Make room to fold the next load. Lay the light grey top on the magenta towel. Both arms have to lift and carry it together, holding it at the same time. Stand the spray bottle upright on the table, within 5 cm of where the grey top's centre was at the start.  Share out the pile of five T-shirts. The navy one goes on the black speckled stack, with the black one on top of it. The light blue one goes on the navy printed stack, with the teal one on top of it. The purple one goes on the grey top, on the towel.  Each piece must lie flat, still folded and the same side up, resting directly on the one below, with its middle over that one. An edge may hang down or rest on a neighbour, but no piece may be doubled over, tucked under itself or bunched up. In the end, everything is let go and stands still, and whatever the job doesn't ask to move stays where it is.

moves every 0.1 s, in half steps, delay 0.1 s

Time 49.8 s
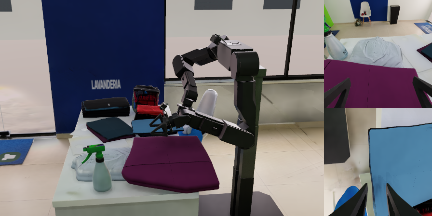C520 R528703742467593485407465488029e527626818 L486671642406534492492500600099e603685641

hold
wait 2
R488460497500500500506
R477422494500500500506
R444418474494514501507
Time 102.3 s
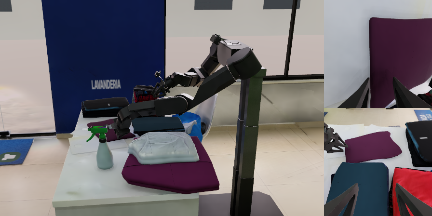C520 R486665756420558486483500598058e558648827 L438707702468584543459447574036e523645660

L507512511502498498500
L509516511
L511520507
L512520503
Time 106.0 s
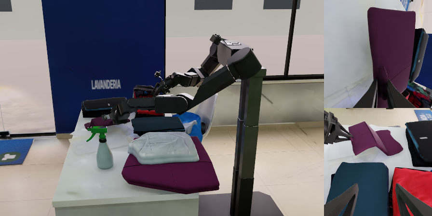C520 R486665756420558486483500598058e558648827 L432692715458568560467427560013e523645660

L496494500
L498494500
hold
hold
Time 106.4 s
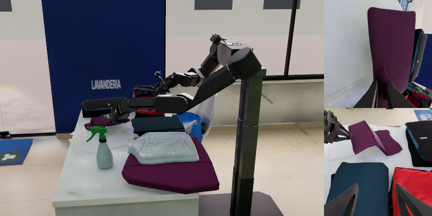C520 R486665756420558486483500598058e558648827 L431691716457567560468426559013e523645660

hold
hold
L493466513514500505490
L483430526527500511490
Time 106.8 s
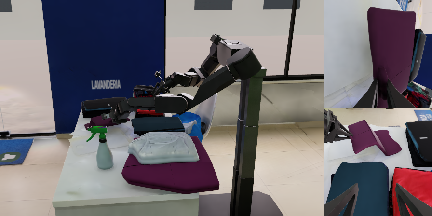C520 R486665756420558486483500598058e558648827 L431690716456566561468425558013e523645660

L483396526527500513490
L490384521519500512490
L495372510511502511490
L505374494504502504490
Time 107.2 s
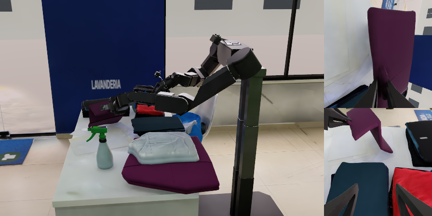C520 R486665756420558486483500598058e558648827 L429672719453555569472416547013e523646659

L511378473496500504490
L512366461491502507490e479462450
L523372452487506507490e477454433
L534388443483510506490
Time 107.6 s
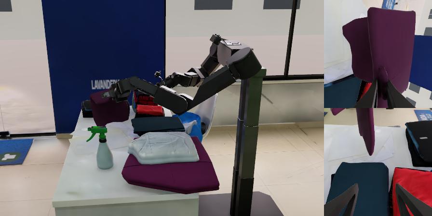C520 R486665756420558486483500598058e558648827 L434652712456558568468419548013e522643653

L547408439482512502490
L555422435480514500490
L554422429478516502490
L556422427478516500490
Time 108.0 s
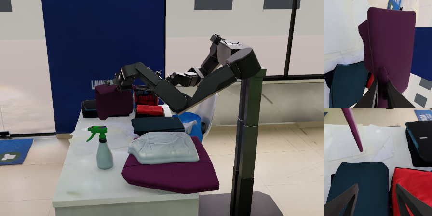C520 R486665756420558486483500598058e558648827 L444637699465567565469426560013e520633637

L549434439482512502490
L543448452484510502490e508426424
L546462461486512497490e510424429
L522472466486506503490
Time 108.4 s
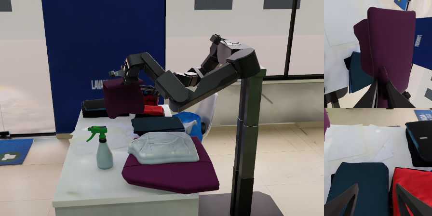C520 R486665756420558486483500598058e558648827 L455626687473575560473434570013e521621621

L525474468496504504490
L545480471500508500490
L558476466500510502490e535472437
L534488467e528470449
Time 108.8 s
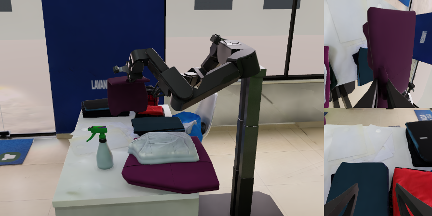C520 R486665756420558486483500598058e558648827 L463621680476576560477435573013e524615612

L530484463495502506490
L547480471504506502490
L561478470506510503490
L538490468e537484454
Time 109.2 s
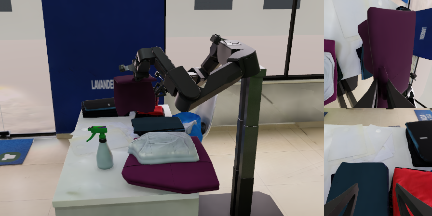C520 R486665756420558486483500598058e558648827 L471617673476575561480435573013e531612602

L537496470502504500490e541480454
L546492461500504502490
L555482454504506504490
L552492449504506502490
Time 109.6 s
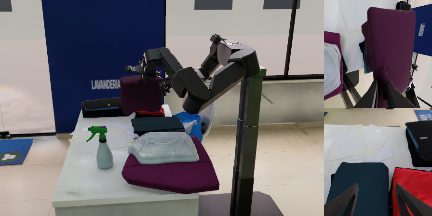C520 R486665756420558486483500598058e558648827 L480616665477574563483433572013e541610592

L550508447502506498490e568484447
L544508446500506500490e572478447
L532516429494500501490
L527520436496502500490
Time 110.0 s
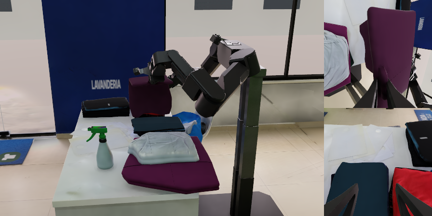C520 R486665756420558486483500598058e558648827 L490616654480573565487432572013e554608582

L527528438498504496490
L516520459
L511524457498500498490e540488482
L511532451e546486481
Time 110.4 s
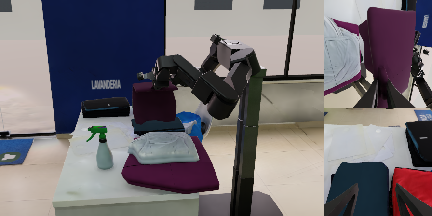C520 R486665756420558486483500598058e558648827 L495619644482574565490433574013e565607576

L514550427495496493490
L505536450497496494490
L502540462499498494490
L503548456496500498490
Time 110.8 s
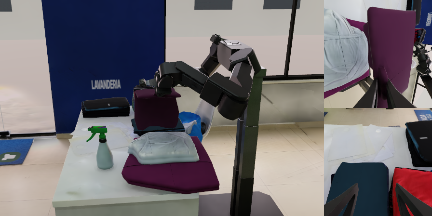C520 R486665756420558486483500598058e558648827 L497625635483576563492435576013e574605573

L506564438495496493490
L503542452497494494490
L503556454495494491490
L502558458496500496490e517492496
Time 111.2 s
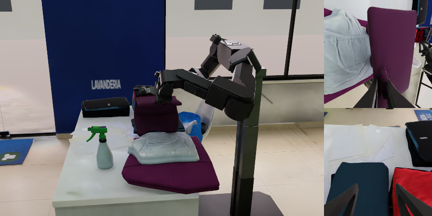C520 R486665756420558486483500598058e558648827 L498633627483577561493437577013e579605571

L506570442495496493490e523490494
L505550452497494492490
L504550458497494494490
L503558456494498497490
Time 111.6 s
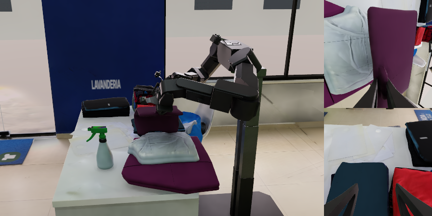C520 R486665756420558486483500598058e558648827 L499642620485579559493439579013e582604571

L508570445493494491490
L508570445493492491490
L506568446494494495490
L507566450494496495490
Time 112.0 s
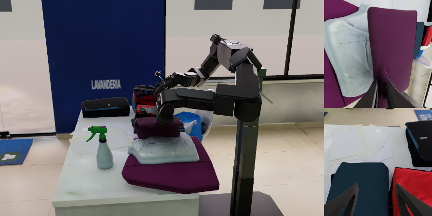C520 R486665756420558486483500598058e558648827 L500653612485581556493443582013e584605570

L507566448493494493490
L509566455495496493490
L508560461495496493490
L505546470496496496490
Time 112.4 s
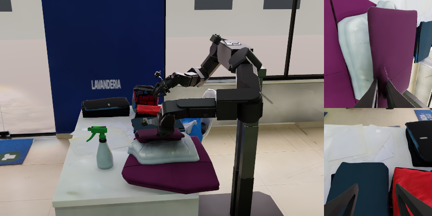C520 R486665756420558486483500598058e558648827 L501663604486584553492446584012e585607570

L502538480
L504538482498498496490e490498501
L504538482497496494490e490498501
L501528486
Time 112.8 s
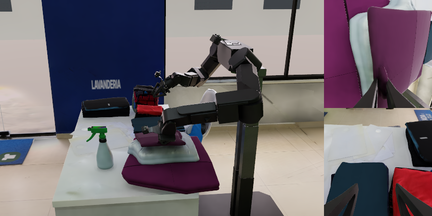C520 R486665756420558486483500598058e558648827 L502670601486585551491448585012e584607570

L497520488
L501524486498498498490
L501524488
L503528486
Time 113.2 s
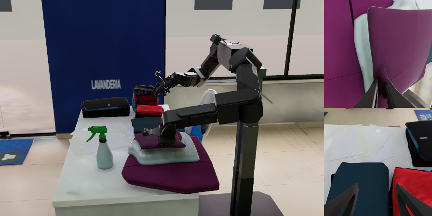C520 R486665756420558486483500598058e558648827 L502671599485585550491448585012e584607571

L505530488496498496490
L507530493497498494518
L507528495499498494518
L506526497501498494514
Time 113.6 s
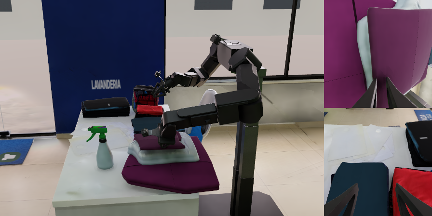C520 R486665756420558486483500598058e558648827 L502672597485586549491449586021e584607571

L502518500
L502516502
L502516504
L502512504
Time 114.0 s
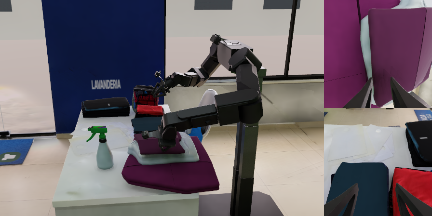C520 R486665756420558486483500598058e558648827 L502674597486586549490449586028e584607571

L500506502
hold
hold
hold
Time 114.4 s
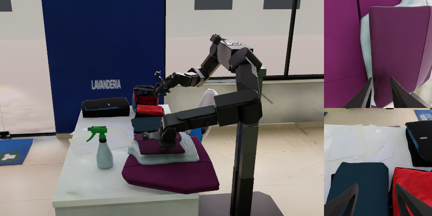C520 R486665756420558486483500598058e558648827 L502675597486586549489449586028e583608571

hold
L500506496510500501513
L503510494520500502513
L501512486514496501507
L497508490512496501500
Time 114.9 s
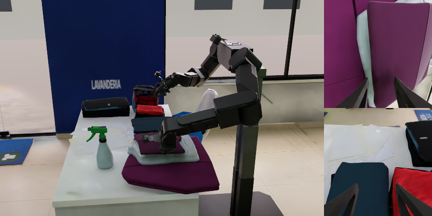C520 R486665756420558486483500598058e558648827 L503677597487582556490442581040e583610571

L494502501516498504500
L494510503516498504500
L496510500512498503500
L496502496506498503500
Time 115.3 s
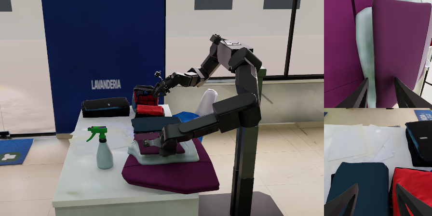C520 R486665756420558486483500598058e558648827 L503679598485575564491434575040e582612572

L496494496
L496494498
L496494498
L496494498
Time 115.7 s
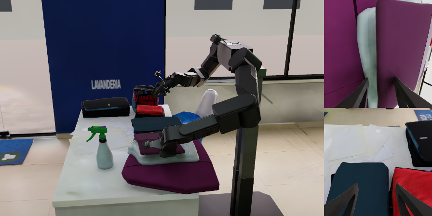C520 R486665756420558486483500598058e558648827 L502679597484574565491433574041e582613572

L498494500
hold
hold
hold
L500500500500500500460
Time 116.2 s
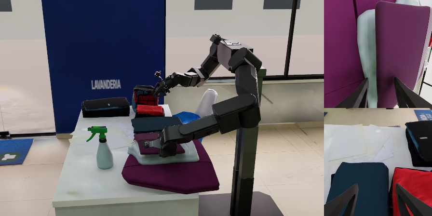C520 R486665756420558486483500598058e558648827 L502679597484574565491433574041e582613572

L500500500500500500460
L500500500500500500475
L502502500498500498487
L502502500498500498487
